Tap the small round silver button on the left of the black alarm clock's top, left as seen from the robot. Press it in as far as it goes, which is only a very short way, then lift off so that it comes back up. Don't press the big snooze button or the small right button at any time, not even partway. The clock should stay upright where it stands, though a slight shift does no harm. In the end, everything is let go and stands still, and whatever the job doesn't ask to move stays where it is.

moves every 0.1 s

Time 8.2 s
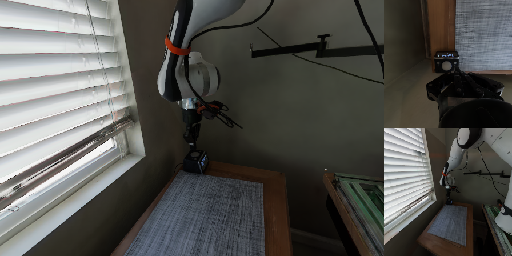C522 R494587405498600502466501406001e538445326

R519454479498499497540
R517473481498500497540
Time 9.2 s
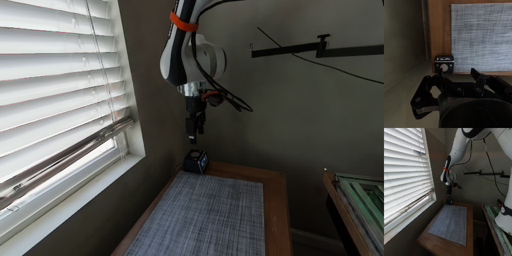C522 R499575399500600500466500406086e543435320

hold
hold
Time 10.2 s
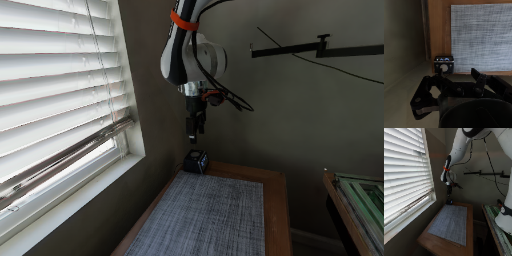C522 R499575399500600500466500406087e543435320

hold
hold
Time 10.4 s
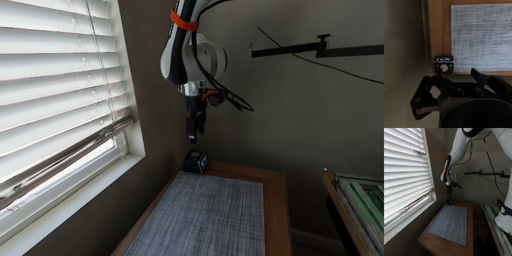C522 R499575399500600500466500406087e543435320

hold
hold
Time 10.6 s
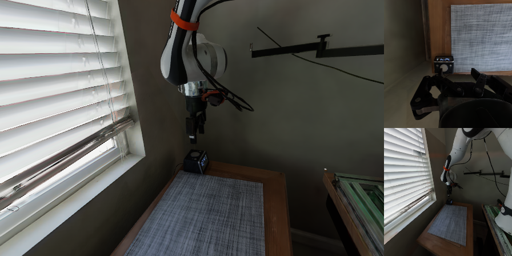C522 R499575399500600500466500406087e543435320

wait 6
R499501502
done
